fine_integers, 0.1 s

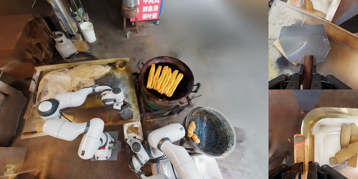R -21 -43 25, 13 2 -99, 98 12 13, 12. L 296 83 193, -9 -4 -99, -51 86 2, 20. Camera -80 -31 1335, 46 -1 -89, -3 -100 0
-2128,-4295,2487,20212,22868,1515,1153,29637,8306,19316,8025,-29324,152,1993

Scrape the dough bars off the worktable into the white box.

-2127,-4295,2487,20213,22884,1521,0,35425,7860,19916,6753,-29676,-8,29
